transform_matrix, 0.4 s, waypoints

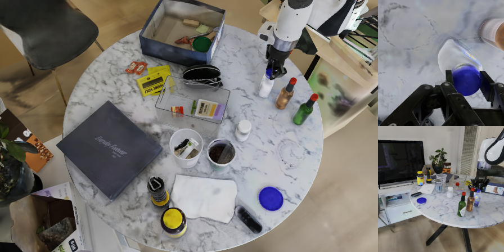R 443 8 137, -1 0 -100, 50 87 0, 40. Camera 1135 309 1049, -30 -34 -89, -74 67 0
matrix: -0.866 0.501 -0.009 0.443 0.501 0.866 0.004 0.008 0.010 -0.001 -1.000 0.137; gripper: 0.040

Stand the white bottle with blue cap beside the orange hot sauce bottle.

matrix: -0.865 0.502 0.003 0.441 0.502 0.865 0.002 0.009 -0.001 0.003 -1.000 0.136; gripper: 0.000
